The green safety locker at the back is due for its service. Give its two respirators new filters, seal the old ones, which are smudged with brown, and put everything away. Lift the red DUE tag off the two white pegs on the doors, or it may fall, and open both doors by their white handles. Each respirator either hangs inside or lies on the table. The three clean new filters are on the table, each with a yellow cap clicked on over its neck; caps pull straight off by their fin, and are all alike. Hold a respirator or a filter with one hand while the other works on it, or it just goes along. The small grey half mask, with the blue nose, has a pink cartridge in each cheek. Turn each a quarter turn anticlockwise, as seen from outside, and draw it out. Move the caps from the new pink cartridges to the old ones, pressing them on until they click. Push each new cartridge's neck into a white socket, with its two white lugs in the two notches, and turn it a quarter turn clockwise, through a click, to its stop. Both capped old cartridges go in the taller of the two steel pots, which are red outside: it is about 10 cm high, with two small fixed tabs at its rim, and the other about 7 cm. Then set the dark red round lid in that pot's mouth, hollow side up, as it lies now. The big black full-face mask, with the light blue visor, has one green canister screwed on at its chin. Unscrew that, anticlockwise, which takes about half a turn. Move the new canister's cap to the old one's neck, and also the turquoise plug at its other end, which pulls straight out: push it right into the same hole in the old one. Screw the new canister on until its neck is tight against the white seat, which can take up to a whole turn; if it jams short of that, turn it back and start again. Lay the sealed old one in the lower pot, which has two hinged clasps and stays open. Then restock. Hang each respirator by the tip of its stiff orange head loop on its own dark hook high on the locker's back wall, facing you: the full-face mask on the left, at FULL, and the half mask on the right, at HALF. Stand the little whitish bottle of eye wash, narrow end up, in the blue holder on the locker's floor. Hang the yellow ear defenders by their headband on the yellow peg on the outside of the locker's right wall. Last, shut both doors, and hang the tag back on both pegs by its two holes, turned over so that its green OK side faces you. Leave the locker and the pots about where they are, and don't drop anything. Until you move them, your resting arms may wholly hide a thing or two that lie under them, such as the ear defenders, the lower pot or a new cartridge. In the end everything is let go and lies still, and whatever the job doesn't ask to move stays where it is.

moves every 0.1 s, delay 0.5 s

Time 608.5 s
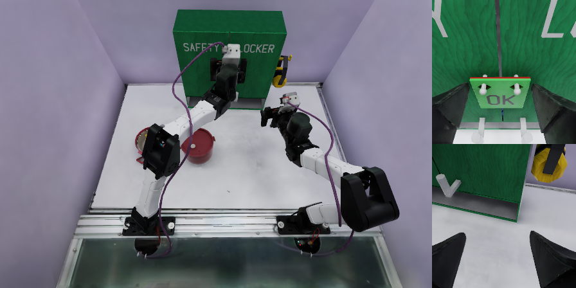C561 R558665387477508597597499523081 L513640424505501600600501495080

L502500485
L501500478
L498495472
L498481465503500498500
L498469460506499496500
L496466458507498495500
L495470457506498495500
L494477459505498496500
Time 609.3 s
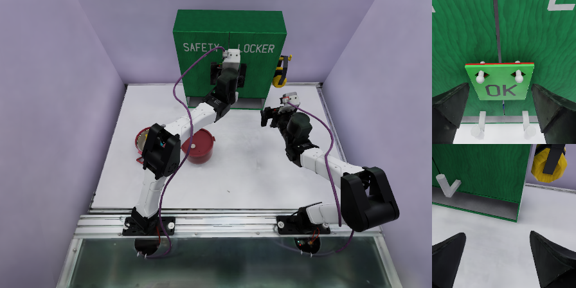C561 R558665387477508597597499523081 L513647422505505600600503495080

L494482466504498497500
L494483470504497497500
L494484474503497497500
L494486476503497498500
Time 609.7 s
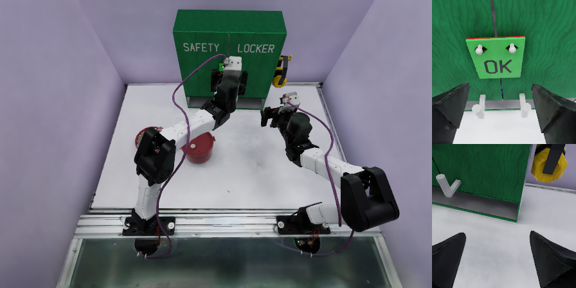C561 R558665387477508597597499523081 L514646412507505600600503493080

L494485478503498498500
L494485480503498498500
L494486484503498498500
L495486484503498498500
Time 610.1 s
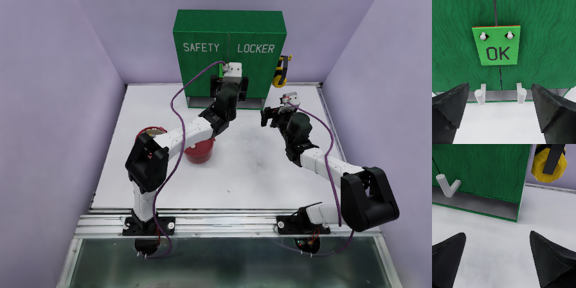C561 R558665387477508597597499523081 L514644404507504600600502493080

L495487484503498498500
L495488482502498498500
L495487483502499498500
L495487486502499498500
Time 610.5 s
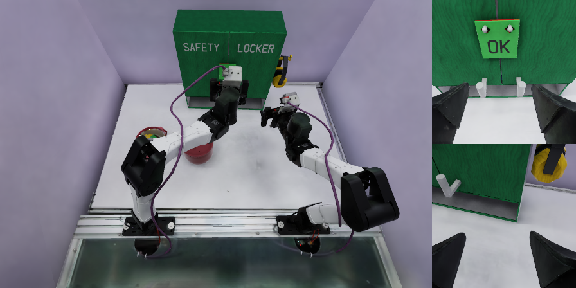C561 R558665387477508597597499523081 L514644399507504600600502493080

L495488489502499498500
L495489491502498499500
L496491491
L497490492
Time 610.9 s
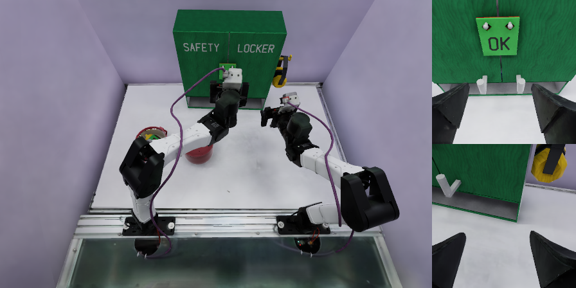C561 R558665387477508597597499523081 L513644398506503600600502494080

L497492495
L498495498
hold
L500504501
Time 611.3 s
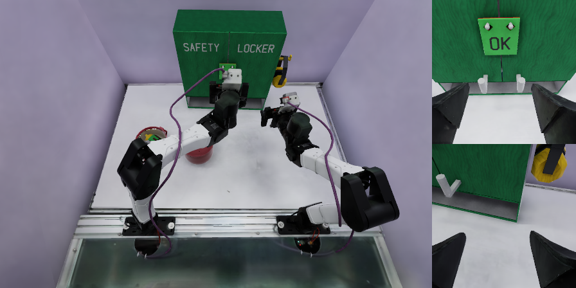C561 R558665387477508597597499523081 L513643396506503600600502494080

L501504501
L501504501
L501504501
L501503501
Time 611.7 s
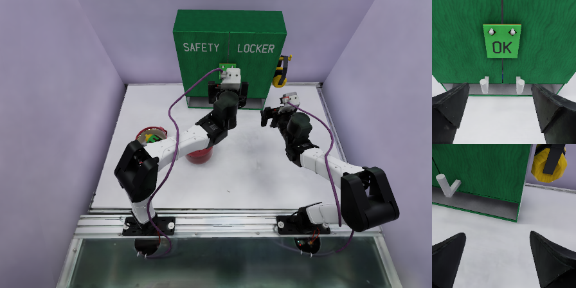C561 R558665387477508597597499523081 L512639394505500600600499495080

L501503501
L501503501
L501503501
L501503501
L501503501
L500503501
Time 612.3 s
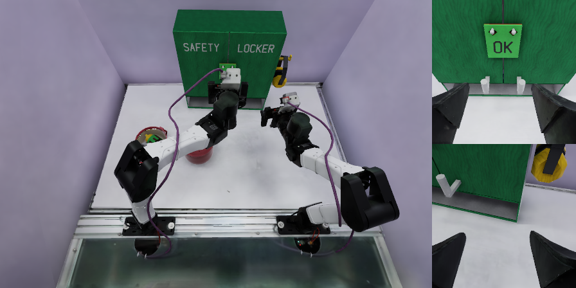C561 R558665387477508597597499523081 L512639394504501600600500496080

L500503501
L500503501
L501503501
L500503501
L500503501
L501503501
L500503501
L500502501
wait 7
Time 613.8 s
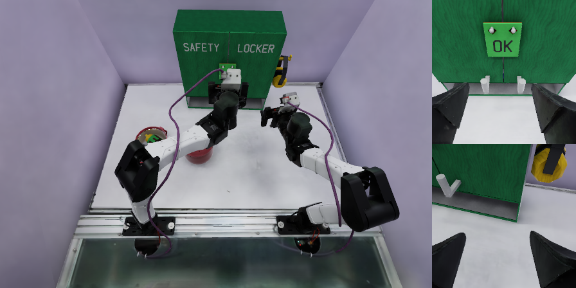C561 R558665387477508597597499523081 L512640394504501600600500496080

hold
hold
hold
hold
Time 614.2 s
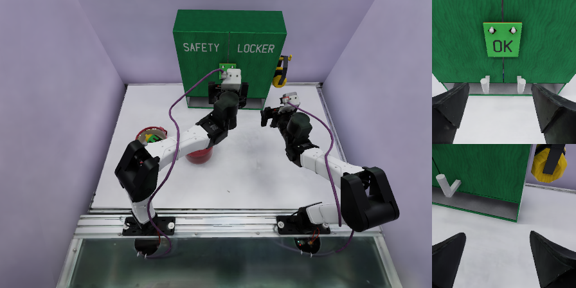C561 R558665387477508597597499523081 L512640394504501600600500496080

done
